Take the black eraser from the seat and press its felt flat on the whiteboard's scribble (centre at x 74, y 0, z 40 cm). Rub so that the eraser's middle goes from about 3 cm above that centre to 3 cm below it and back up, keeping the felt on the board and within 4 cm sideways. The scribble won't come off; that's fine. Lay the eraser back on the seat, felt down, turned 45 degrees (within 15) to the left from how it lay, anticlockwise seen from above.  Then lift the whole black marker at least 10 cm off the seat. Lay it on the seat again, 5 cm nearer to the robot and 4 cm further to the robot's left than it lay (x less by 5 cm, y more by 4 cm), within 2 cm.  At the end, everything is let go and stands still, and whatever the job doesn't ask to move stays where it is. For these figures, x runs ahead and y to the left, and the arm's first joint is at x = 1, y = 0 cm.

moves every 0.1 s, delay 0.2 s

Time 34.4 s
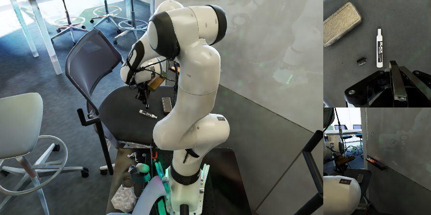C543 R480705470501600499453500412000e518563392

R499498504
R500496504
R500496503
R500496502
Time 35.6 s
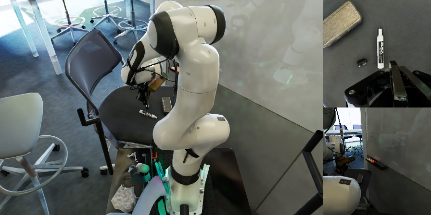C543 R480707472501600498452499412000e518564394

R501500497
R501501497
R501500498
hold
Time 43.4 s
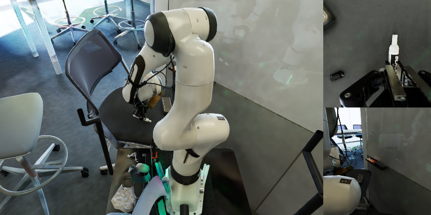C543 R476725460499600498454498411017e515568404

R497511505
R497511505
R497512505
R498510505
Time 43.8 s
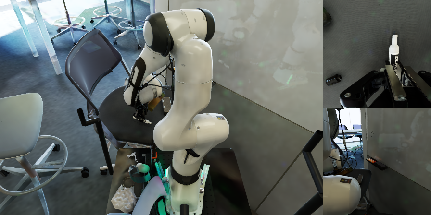C543 R476728460499600498454498411017e514570407

R498507505
R497504505
R497502505
R497501504
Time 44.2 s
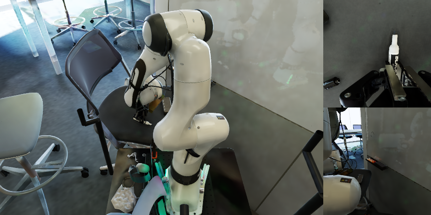C543 R476730460499600498454498411017e513571409

R498501503502500499527
R499501501501500500527
R500501501500500500527
R500501500500500500519
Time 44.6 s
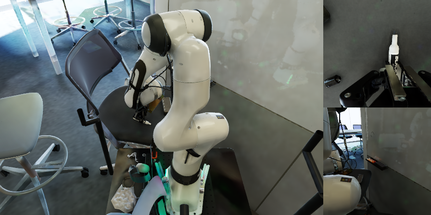C543 R475730461500600500454500411021e513571409

R501500500500500500510
hold
hold
hold
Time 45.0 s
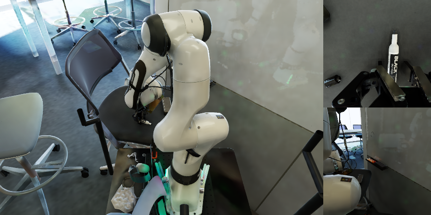C543 R475731461500600500454500411044e513572409

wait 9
R500490500
R500480500
R500462500500500500540
R502446498499500500540
R504433495499500499540
R506427493499499499532
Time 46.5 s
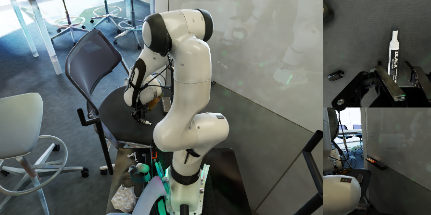C543 R474727463499600501453500411051e514570406

R506431490499499499524
R507438488499499499515
R506450487498499499506
R505461487
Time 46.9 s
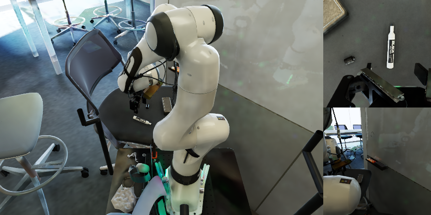C543 R474708465500600501453501412085e517563391

R503476487
R501487488497499501500
R500495489497499501500
R500498489497499501500
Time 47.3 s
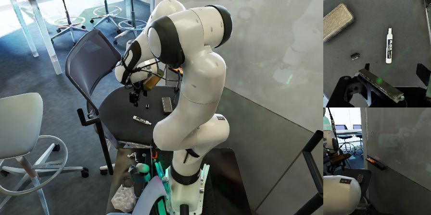C543 R475696464501600502453502412088e519560380

R499499490497499501500
R499498490497499501500
R499498492
R500497495
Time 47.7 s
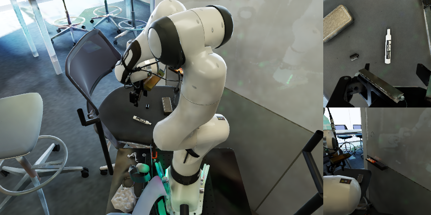C543 R475696463501600501453501412088e519560379

R501498498
R501499499
hold
hold
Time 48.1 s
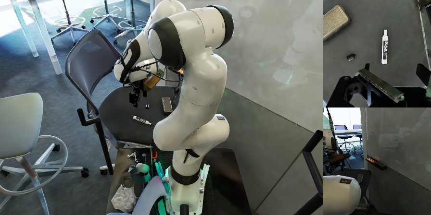C543 R475695461500600499454500411088e519560378

hold
hold
hold
hold
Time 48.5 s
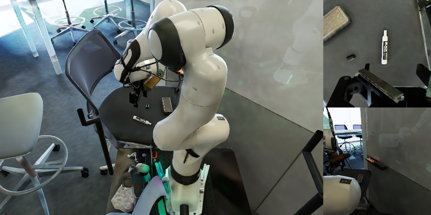C543 R475695461500600499454500411088e519560377

hold
hold
hold
hold
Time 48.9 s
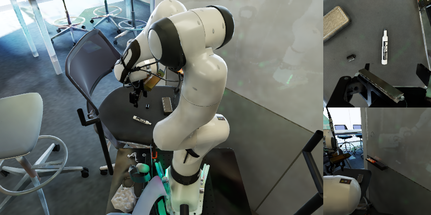C543 R475695461500600499453500411088e519560377

hold
hold
hold
hold
